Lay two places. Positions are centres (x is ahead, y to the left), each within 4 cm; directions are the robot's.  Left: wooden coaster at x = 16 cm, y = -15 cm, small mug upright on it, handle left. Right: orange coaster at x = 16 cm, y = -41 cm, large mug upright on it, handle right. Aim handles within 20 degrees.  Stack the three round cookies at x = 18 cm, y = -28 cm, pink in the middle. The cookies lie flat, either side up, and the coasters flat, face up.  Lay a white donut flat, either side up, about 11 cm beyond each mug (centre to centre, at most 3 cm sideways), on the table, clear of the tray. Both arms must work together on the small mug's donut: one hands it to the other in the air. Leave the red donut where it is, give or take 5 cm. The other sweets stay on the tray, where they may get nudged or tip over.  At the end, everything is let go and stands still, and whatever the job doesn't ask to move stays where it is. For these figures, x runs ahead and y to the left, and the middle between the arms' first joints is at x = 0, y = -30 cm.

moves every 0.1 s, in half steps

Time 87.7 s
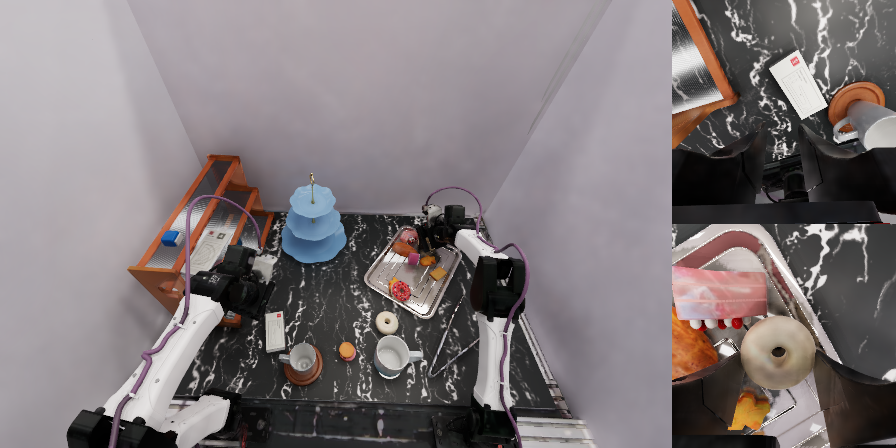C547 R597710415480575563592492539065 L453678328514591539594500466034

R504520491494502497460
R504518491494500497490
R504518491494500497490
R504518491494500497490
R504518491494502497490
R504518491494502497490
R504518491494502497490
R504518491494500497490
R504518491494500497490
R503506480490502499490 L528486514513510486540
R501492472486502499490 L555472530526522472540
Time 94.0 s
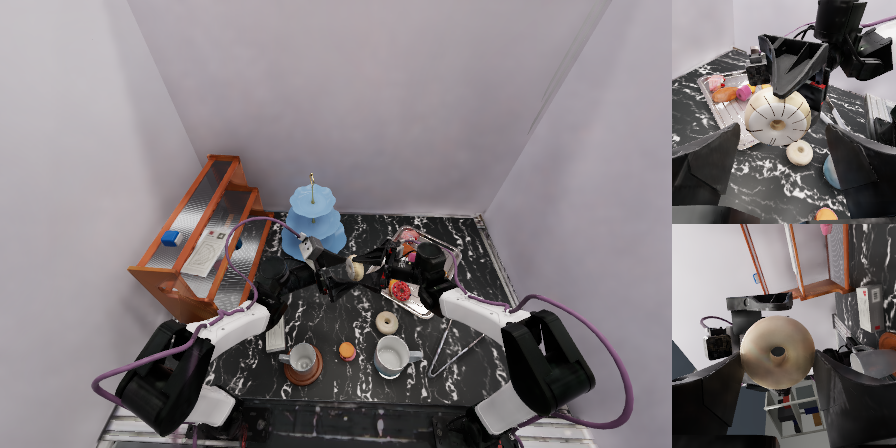C547 R517656349407512535503597474065 L517654347593491535532479408091

L542490527506498499500
L528482522508498498500
L518478517510498497500
L510480515507496496500
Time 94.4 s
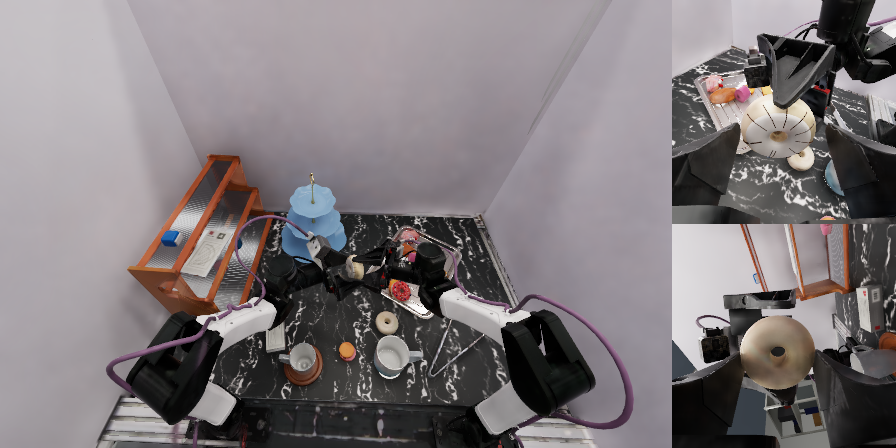C547 R517656349407512535503597474065 L520655348593491534532479408091

L510482515507498496500
L510480515507498496460
L509482513507498496460
L508480511507498496460
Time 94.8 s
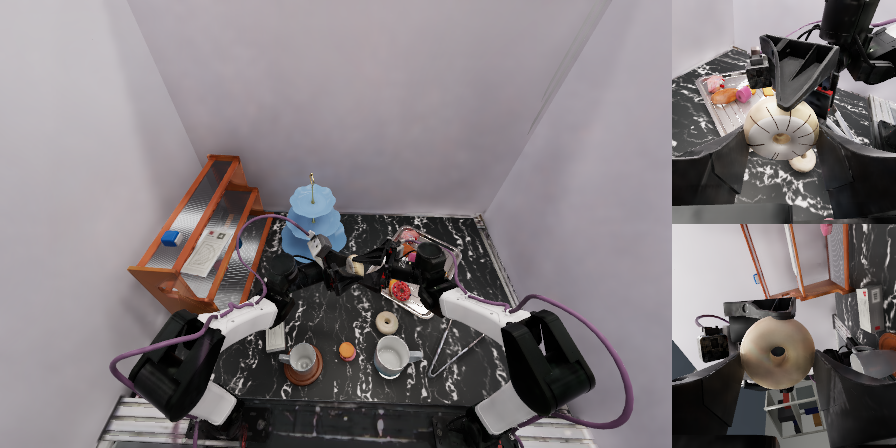C547 R517656349407512536503597474065 L521655349593491535533479408066

L507482508507498496460
L506482506507498496460
L506482506507498496460
R498500496 L506482506507498496490
R498500496 L506482506507498496490
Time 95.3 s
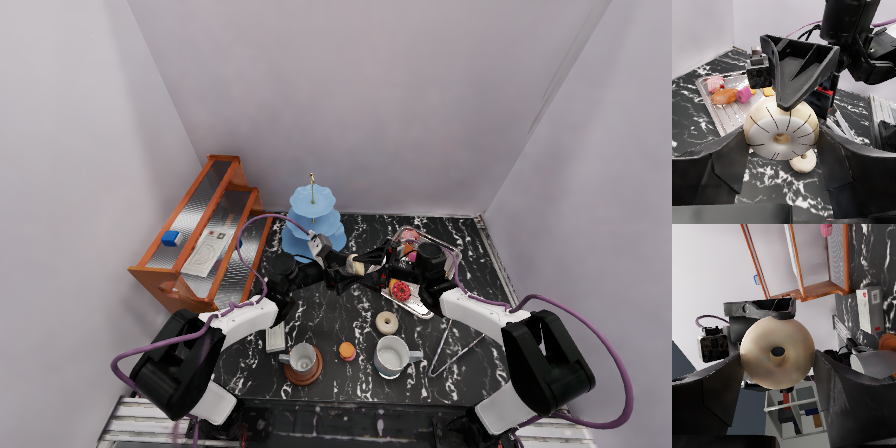C547 R517656349408512536503597474065 L521655349593491535532479408066

R498502496 L505482504505498497490
R497502495 L503482505505498497490
R497502495 L503482505505498497490
R497502495 L504482503505498497490
R497502495 L504482503505498497490
R497502495 L504482503505498497490
R497502495 L504482503505498497490
R497502495500498500527 L504484503505498497490
R497502495499498498527 L504484503505498497490
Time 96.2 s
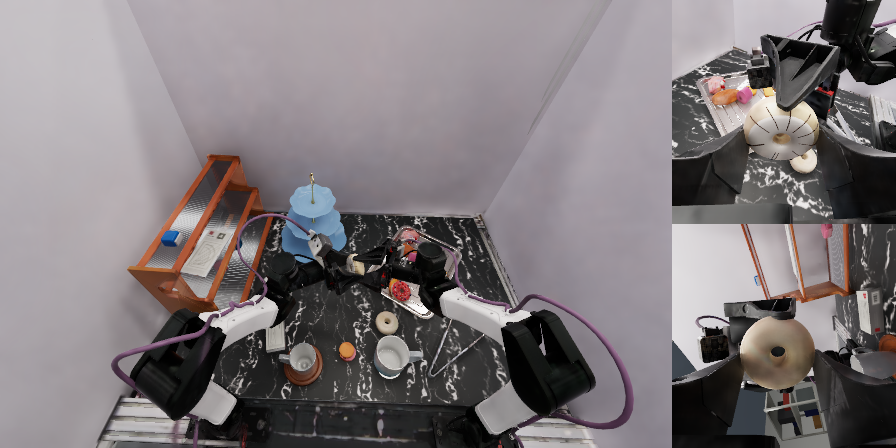C547 R517656349408512536503597474077 L521654350593491535533480408066

R497502495499498498526 L504484503505498497490
L498492501
R505502502 L494500501
R505500502 L496502500
